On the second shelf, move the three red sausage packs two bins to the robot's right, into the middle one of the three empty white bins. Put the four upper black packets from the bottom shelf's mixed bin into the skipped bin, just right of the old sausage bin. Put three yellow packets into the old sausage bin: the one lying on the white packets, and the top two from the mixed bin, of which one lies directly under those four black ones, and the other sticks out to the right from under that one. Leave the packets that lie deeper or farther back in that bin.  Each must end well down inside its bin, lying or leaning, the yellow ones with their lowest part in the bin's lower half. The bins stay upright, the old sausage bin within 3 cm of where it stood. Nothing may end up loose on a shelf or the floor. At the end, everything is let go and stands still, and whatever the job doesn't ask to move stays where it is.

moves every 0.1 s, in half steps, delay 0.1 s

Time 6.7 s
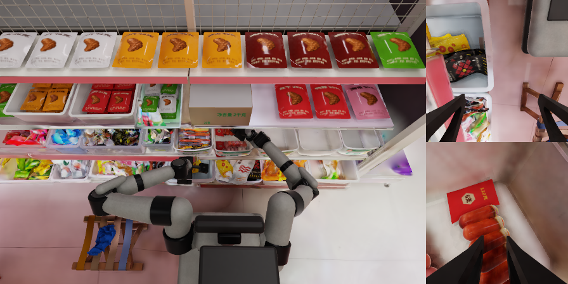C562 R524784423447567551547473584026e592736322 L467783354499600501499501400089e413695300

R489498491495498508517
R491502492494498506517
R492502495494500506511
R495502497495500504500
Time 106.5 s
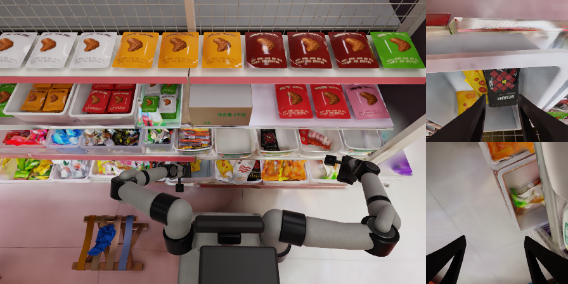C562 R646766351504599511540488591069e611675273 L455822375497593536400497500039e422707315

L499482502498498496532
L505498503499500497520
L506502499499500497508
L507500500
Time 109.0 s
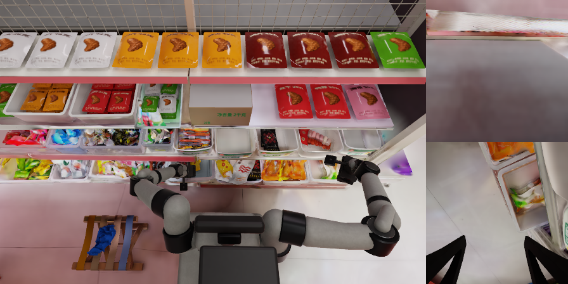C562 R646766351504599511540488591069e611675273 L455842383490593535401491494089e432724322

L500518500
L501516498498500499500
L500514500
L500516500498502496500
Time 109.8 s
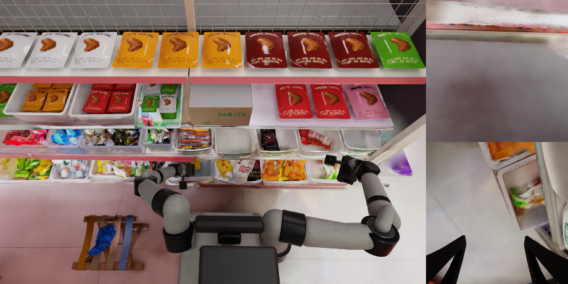C562 R646766351504599511540488591069e611675273 L453846386493593536400495494085e435728323

L510518480
L508518477
L508518477
L507518478
L507518478
L508518477
L507518478
L507518478
L508518477
L508518477
L508518477
L507518478
L507518478
L508518477
L507518478
L508518477
L508518477
L508518477
L508508477
L508498477
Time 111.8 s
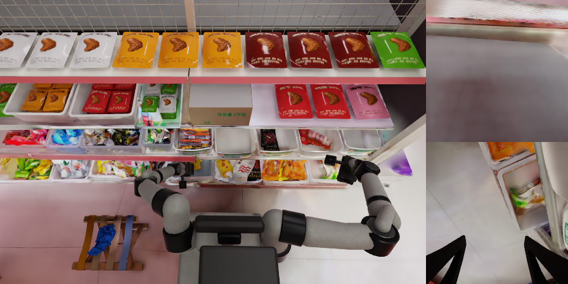C562 R646766351504599511540488591069e611675273 L453846387495593536400497494083e435728323

L504488472495500504500
L500480474497500505500
L495482475498502506500
L487486475498500506500
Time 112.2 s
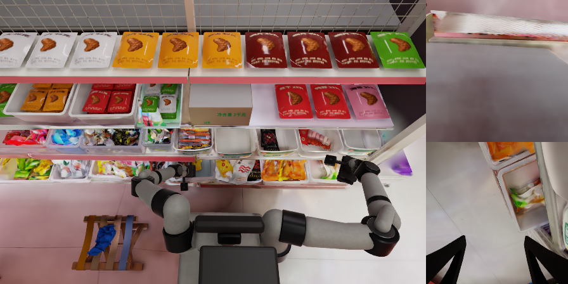C562 R646766351504599511540488591069e611675273 L456844383495594534400497495083e432726322

L487492475
L489498476
L490502482
L490502486
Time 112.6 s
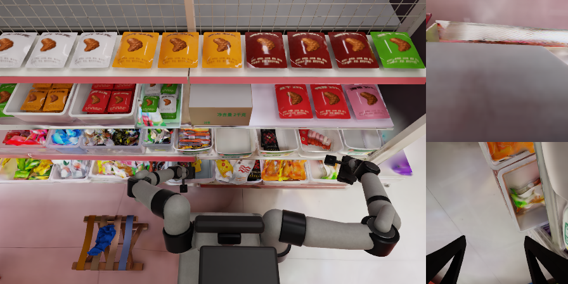C562 R646766351504599511540488591069e611675273 L456842380494594534400496495083e430723321

L491480492
L491460492499500502500
L490438493500502500500
L485426493499502497500
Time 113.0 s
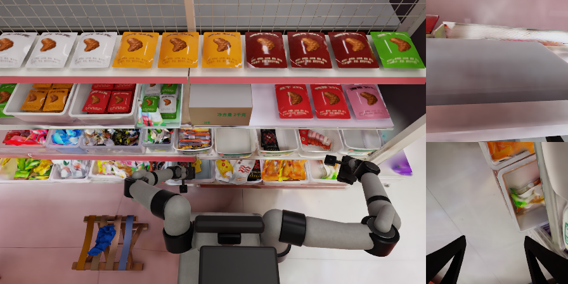C562 R646766351504599511540488591069e611675273 L456837378495594534400497495083e428719319

L483426482495502497508
L484430477492502497508
L486438477493502500505
L490444479493502500500
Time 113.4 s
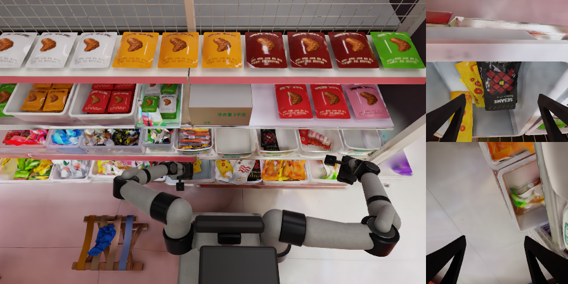C562 R646766351504599511540488591069e611675273 L455823376498595531400499496089e423708316

L493468486
L491490492
L495502492
L495504490
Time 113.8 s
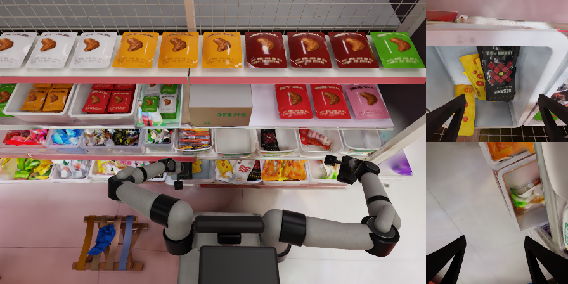C562 R646766351504599511540488591069e611675273 L454816375499595530400500496089e422702314

L497504491
L497504491
L498504492
L499502494
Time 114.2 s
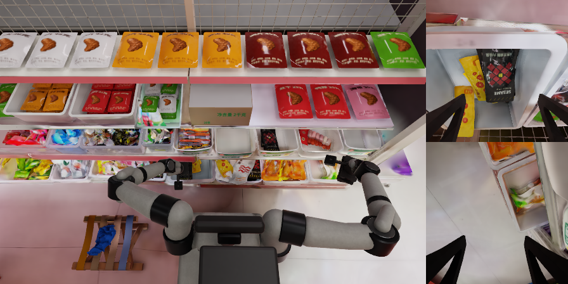C562 R646766351504599511540488591069e611675273 L454817375499596530400500497089e422702314

hold
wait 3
L501526503505498503500
L503552509509496508500
L508572513508496510500
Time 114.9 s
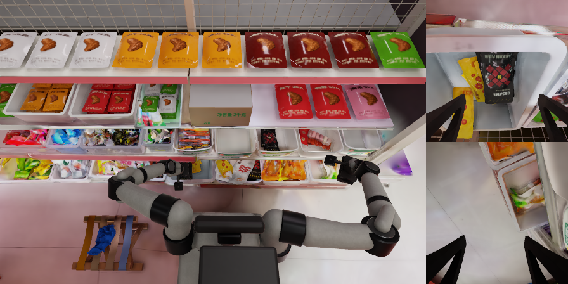C562 R646766351504599511540488591069e611675273 L454819374497595531400498496089e422704314

L505574515505498510500
L503568525505500508500
L505558532504500505500
L508534529
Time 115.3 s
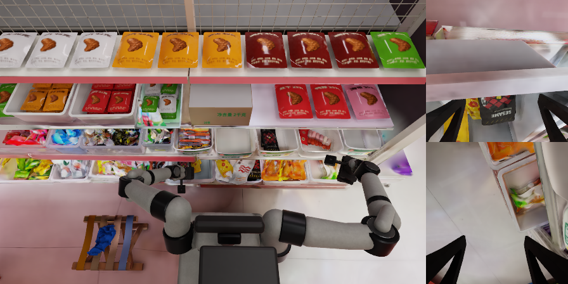C562 R646766351504599511540488591069e611675273 L454833376490594532401491495089e426715319

L509528520
L502528518
L502530518
L506520513
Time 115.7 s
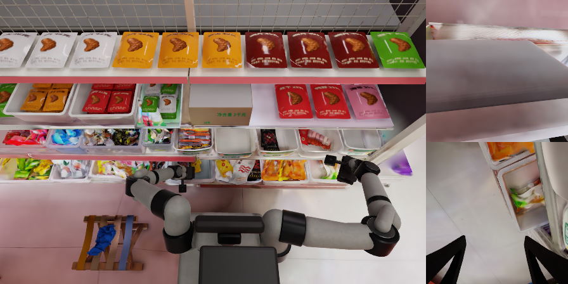C562 R646766351504599511540488591069e611675273 L454840379488594533401490495089e430721321

L507516512
L503516509
L501514510
L502512511
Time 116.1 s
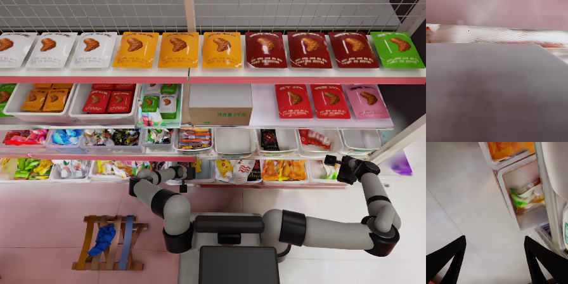C562 R646766351504599511540488591069e611675273 L454843380489594533401490495089e432724322

L501510510
L502510511503500495500
L503510509503500492500
L502508508
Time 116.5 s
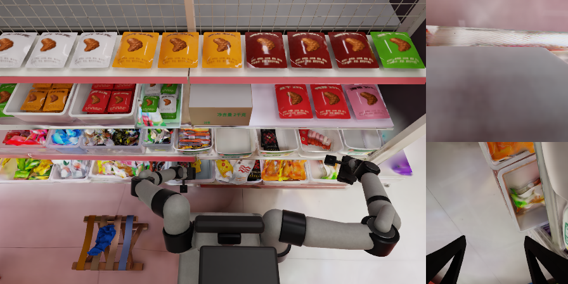C562 R646766351504599511540488591069e611675273 L455845380490594533400492495089e433726322

L502504508503498492493
L502502508503498488493
L499500509504500491493
L500498507
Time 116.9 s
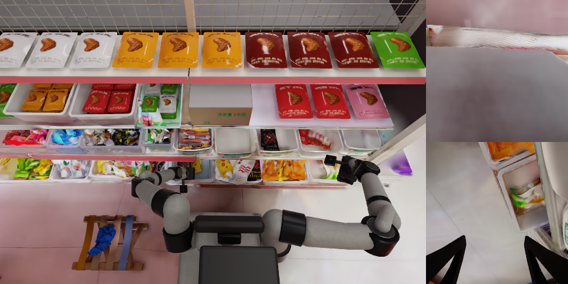C562 R646766351504599511540488591069e611675273 L455846380495594533400497495082e433727322

L498500506
L500500507
L500500507
L500498507
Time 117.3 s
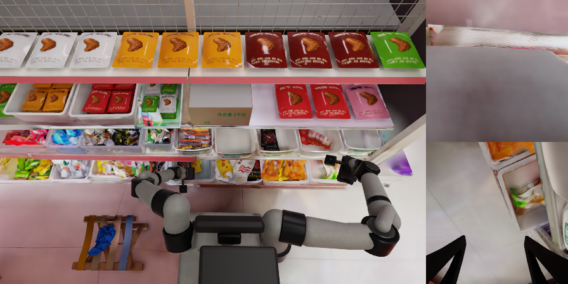C562 R646766351504599511540488591069e611675273 L455846380496594533400498495080e432727322

L498498506
L499498504
L499498504
L499498504
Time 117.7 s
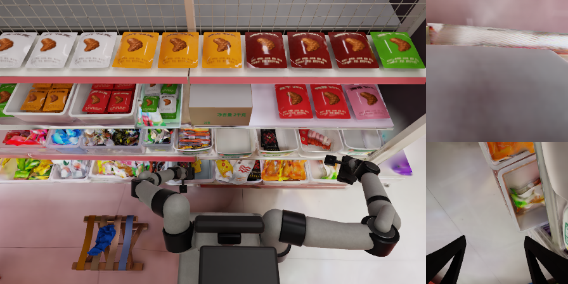C562 R646766351504599511540488591069e611675273 L455846381497594534400498495080e432727322

hold
hold
hold
hold
L500500500499500502460
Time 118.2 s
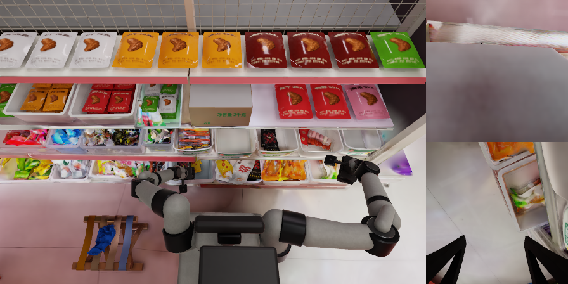C562 R646766351504599511540488591069e611675273 L455846381497594534400498495080e432727322

L500500500499500502460
L501500498500500500460
L501502498498500499460
L499502497500500500460
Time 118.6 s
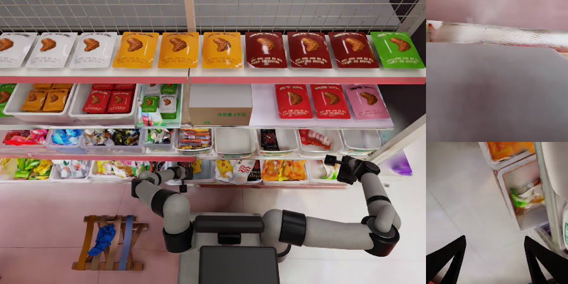C562 R646766351504599511540488591069e611675273 L455846381497594534400498495062e432727322

L497500501500500500460
L498488499
L501478498
L499468497
L503462499
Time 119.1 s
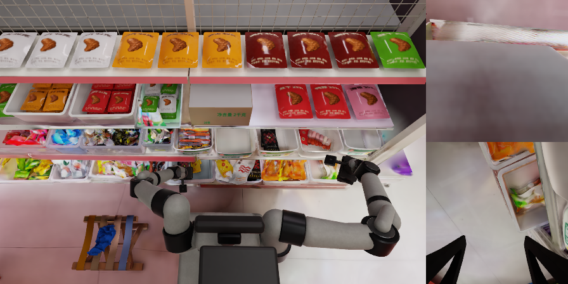C562 R646766351504599511540488591069e611675273 L455844381497594535400499495062e431726321

L503474499
L499490497
L497500493
L502502494
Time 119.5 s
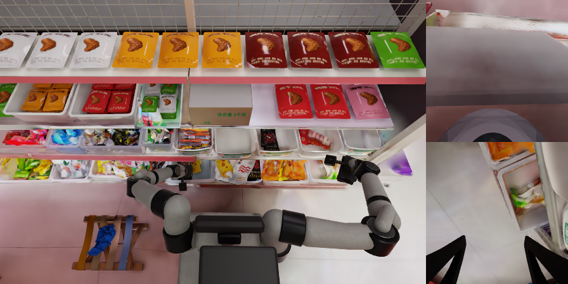C562 R646766351504599511540488591069e611675273 L455840382497593535400499495062e430722321

L503502492
L503502492
L503500495
hold
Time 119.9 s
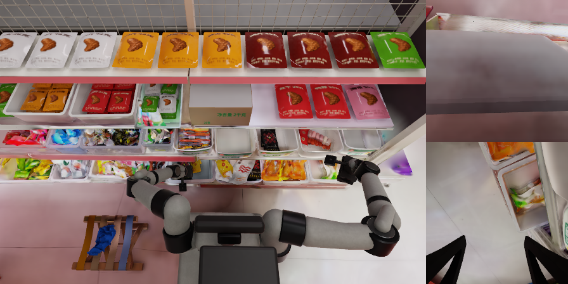C562 R646766351504599511540488591069e611675273 L455840381497594535400499495062e430722321

hold
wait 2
L500482500503500502490
L502464501511502502490
L501454503513504502490
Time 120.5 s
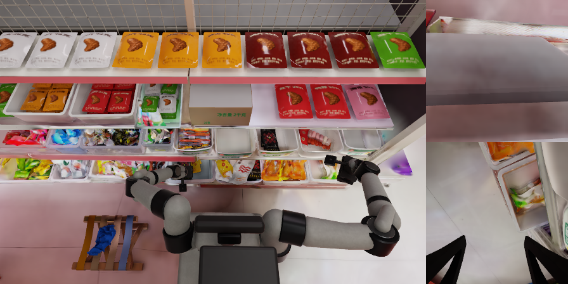C562 R646766351504599511540488591069e611675273 L456838380497594535400498496062e429721320

L496452502512504503490
L496454495509502504490
L499456490509502504490
L499456490507502504490
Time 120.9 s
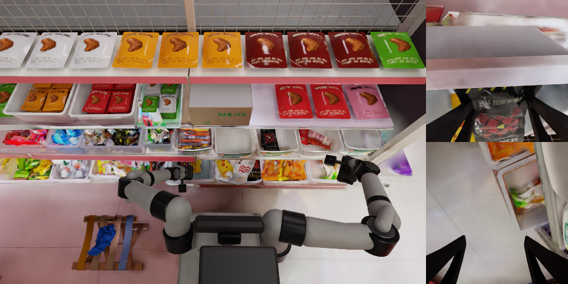C562 R646766351504599511540488591069e611675273 L457830378496591541400497498062e425714317

L497454493
L499450494499498504490
L502450487496498507490
L504466464486500510490
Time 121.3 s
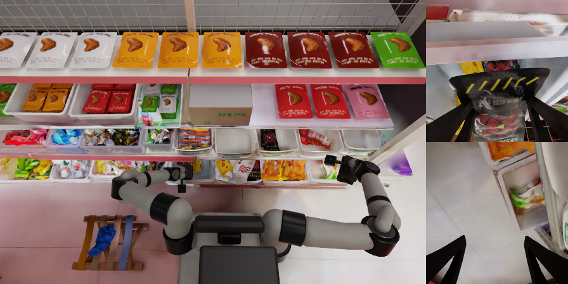C562 R646766351504599511540488591069e611675273 L457821375494591541400494498062e422707315

L503480447481500511490
L509492434475502513490
L516496427474506511490
L529490426472510510490
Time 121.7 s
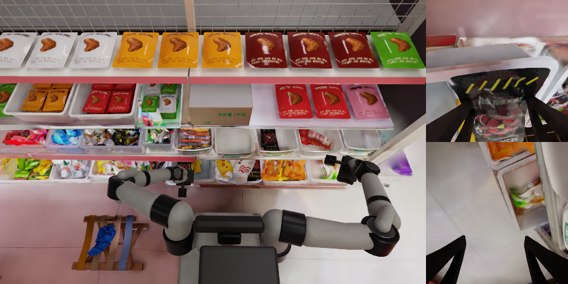C562 R646766351504599511540488591069e611675273 L458818365487595529401487499062e422702313

L541486422470514509490
L556476424473522509490
L565468423474526507490
L581456431476530504490
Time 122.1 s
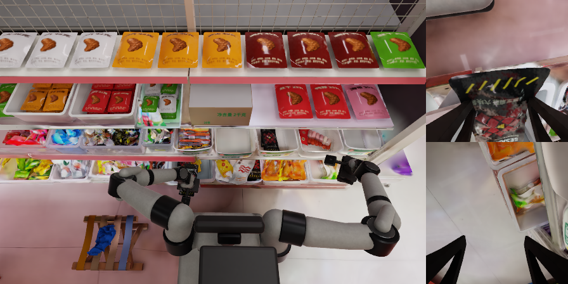C562 R646766351504599511540488591069e611675273 L466814347481598509403480515062e424699315

L592446443480534501490
L608436458488536497490
L616430468493536493490
L623424487500536488490
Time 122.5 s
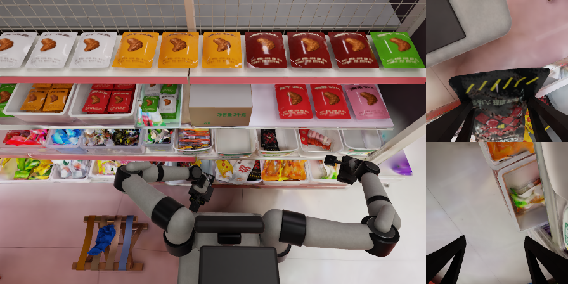C562 R646766351504599511540488591069e611675273 L484804334481598499409483539062e430696321

L624422497504534486490
L626420508509530487490
L625420517514528485490
L624420530520522484490
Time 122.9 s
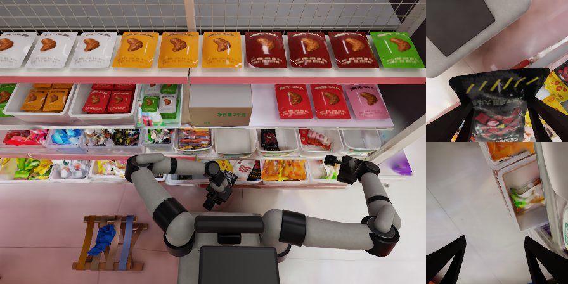C562 R646766351504599511540488591069e611675273 L508789334490599505418488557062e439693327

L620422535521516483490
L619424544524508482490
L617424552524504482490
L614430555519498481490
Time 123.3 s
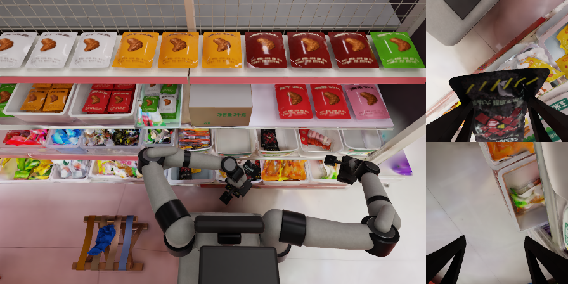C562 R646766351504599511540488591069e611675273 L531773340502598520424489564062e449690333

L613432561519490479490
L609444564514482478490
L607452567509478479490
L599466576506472480490
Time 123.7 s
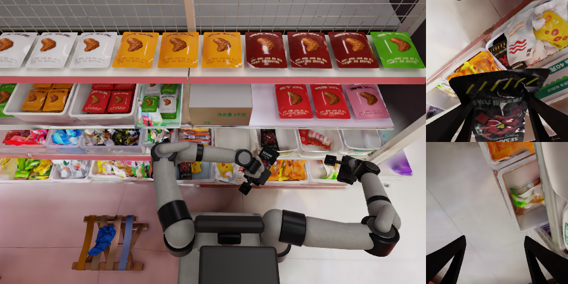C562 R646766351504599511540488591069e611675273 L552761352513594531418492557062e460689337

L593476577503468481490
L579488577504464483490
L572488580505462484490
L561488578510466488490
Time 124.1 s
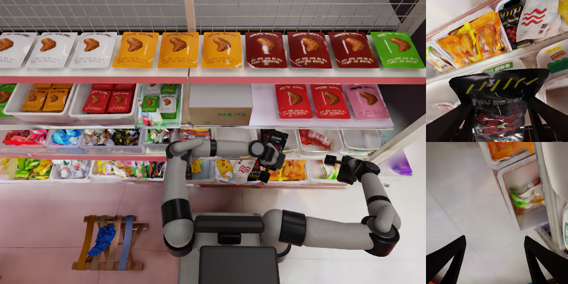C562 R646766351504599511540488591069e611675273 L566758366515592537408499540061e471692339

L553486580515468488490
L545490574517472489490
L537494572517474492490
L528506563517478492490
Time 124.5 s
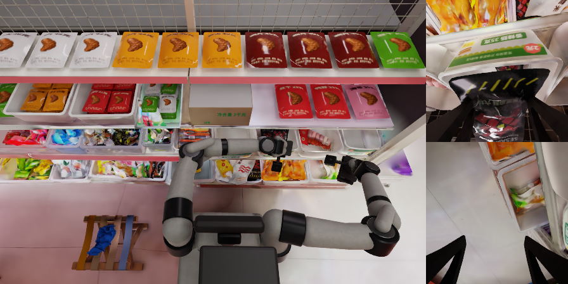C562 R646766351504599511540488591069e611675273 L576756383511586550402503518061e483695340

L522518557517482492490
L515532550514488493490
L510540543512492493490
L509544534507496493490
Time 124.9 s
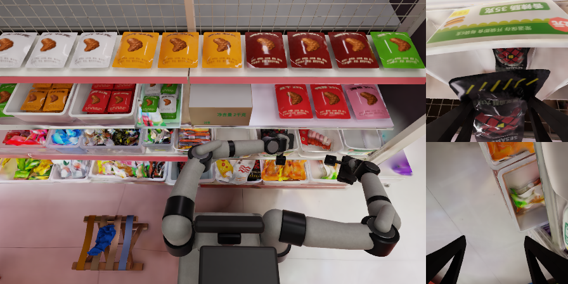C562 R646766351504599511540488591069e611675273 L579760394508580560400504507061e490699339

L509544530505498492490
L508542529499498487490
L506544523493498486490
L509546520483498482490
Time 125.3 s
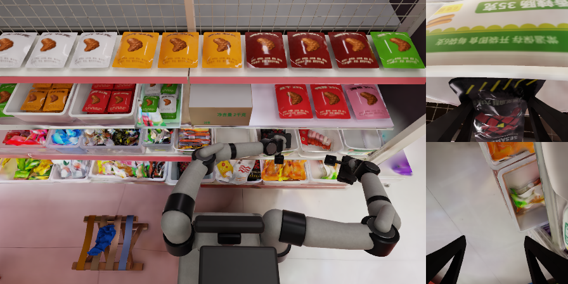C562 R646766351504599511540488591069e611675273 L580768399510578562401508506061e492704339

L513544513475500479490
L518542502476502482490
L517542492480502487490
L517524489488502492490
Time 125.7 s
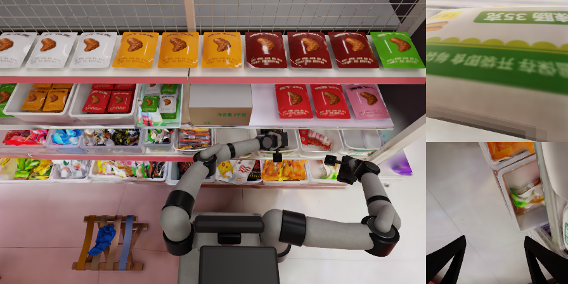C562 R646766351504599511540488591069e611675273 L581778402519584550402520504061e493709339

L512504496496500495490
L508498498
L504498501
L504498501
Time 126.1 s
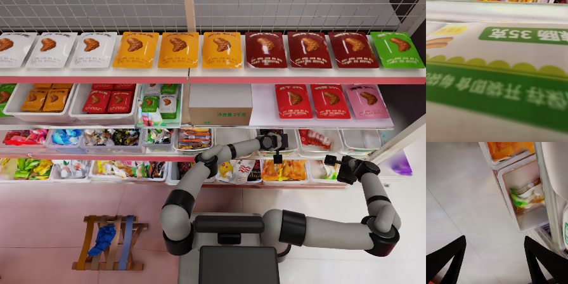C562 R646766351504599511540488591069e611675273 L582780401521586547402521504061e495711338

L503500502
L503500502
hold
hold
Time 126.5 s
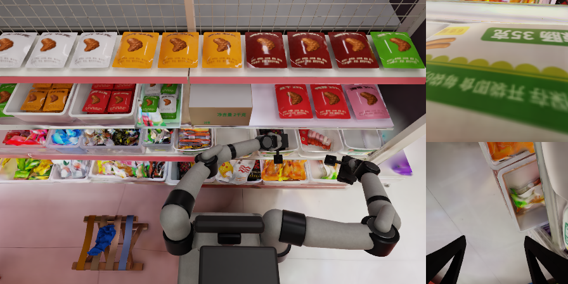C562 R646766351504599511540488591069e611675273 L582780401521586547403522504061e495711338

hold
hold
L500498500500500500519
L500500500500500500519
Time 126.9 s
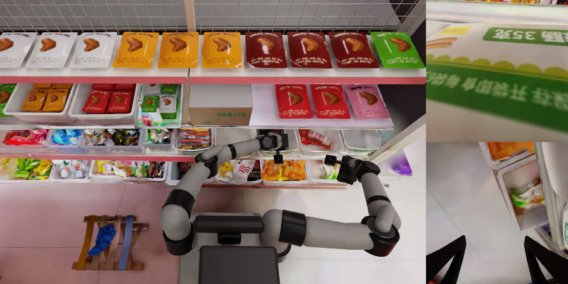C562 R646766351504599511540488591069e611675273 L582780401522586547403522504062e495711338

L500500500500500500518
hold
hold
hold
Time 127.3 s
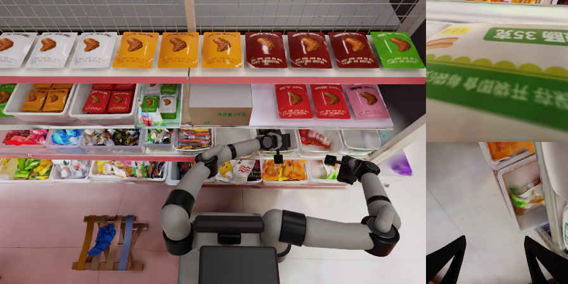C562 R646766351504599511540488591069e611675273 L583780401522586547403523504079e495711338

hold
L498474503511504505500
L497448505521508509500
L496434495522510510500
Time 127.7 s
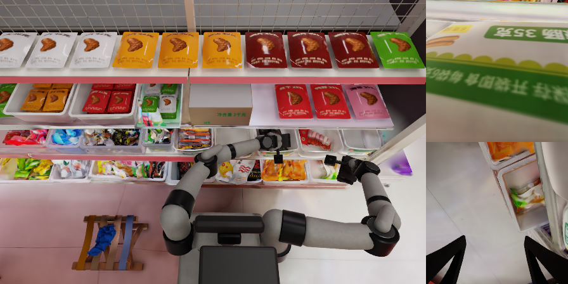C562 R646766351504599511540488591069e611675273 L583778401522584549403522506079e494710339

L494438484518510509500
L487450468509512508500
L485458457500514507500
L475464446496516509500
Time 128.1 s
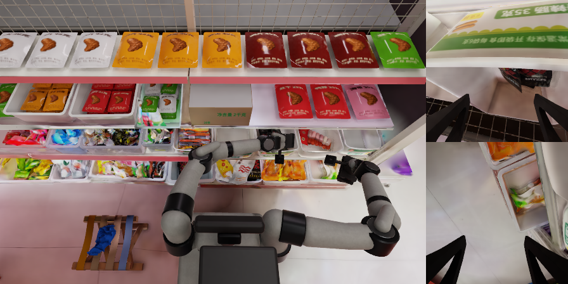C562 R646766351504599511540488591069e611675273 L583766397523580555403518515079e489704340

L465466439492518512500
L444470442491520513500
L430474450493518515500
L409484453494514517500
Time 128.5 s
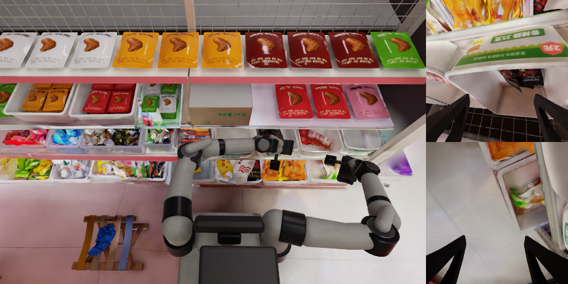C562 R646766351504599511540488591069e611675273 L577759383526585546405513529079e478696340

L401492450492514519500
L388508449490514520505
L376522448487510520505
L372538448482506520505
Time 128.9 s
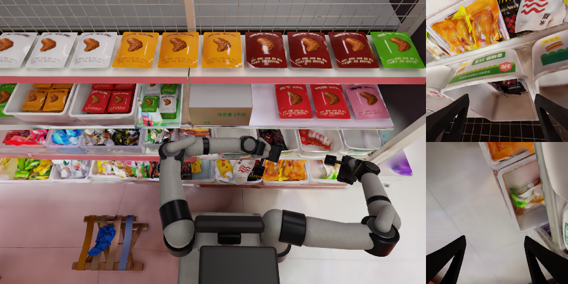C562 R646766351504599511540488591069e611675273 L562757374522589539407507537081e465690338

L373544449479502517500
L372556451477498514500
L371560452476494511500
L369566460476488511505
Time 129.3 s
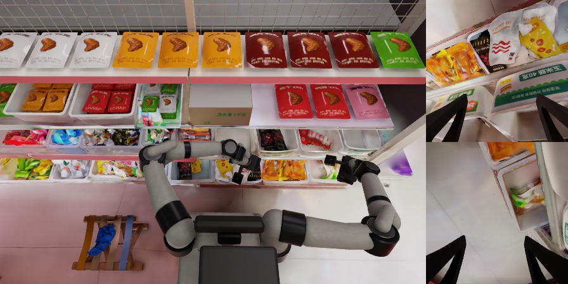C562 R646766351504599511540488591069e611675273 L535767363512596525407502538085e448687332

L366574463476486511505
L365576472480482509500
L367576478485478509500
L367576485487476508500
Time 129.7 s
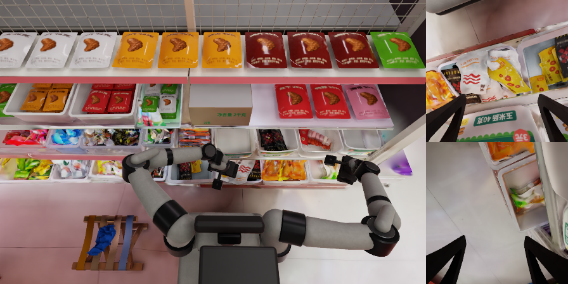C562 R646766351504599511540488591069e611675273 L509780358504599512404501527088e435688324

L368578490490474508500
L367578502496474507500
L369578508500474507500
L377576518506476506500
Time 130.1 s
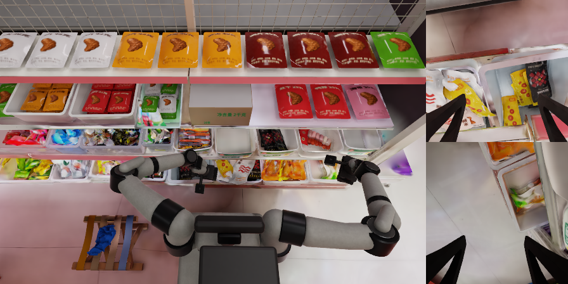C562 R646766351504599511540488591069e611675273 L485795357498600508401498511088e427691317

L380574523508478505500
L394572534515484503500
L407570544520490499500
L429562554524496496500
